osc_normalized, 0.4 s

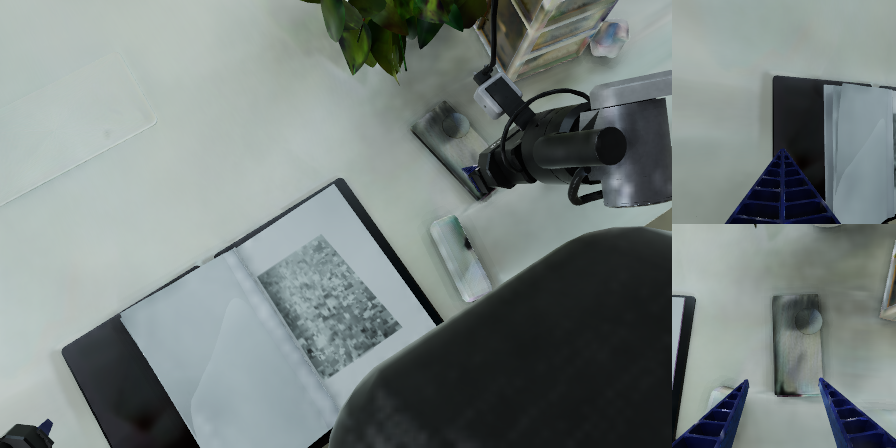R 318 -330 98, 48 7 -88, 12 -99 -2, 71. L 320 346 111, 43 -29 -86, 4 -94 34, 0. Camera 151 29 896, 24 -15 -96, -54 -84 0

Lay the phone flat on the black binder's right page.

[0.027, -0.077, -0.015, -0.017, -0.037, 0.006, -0.35, 0.000, -0.002, 0.001, 0.000, 0.000, 0.000, 1.00]
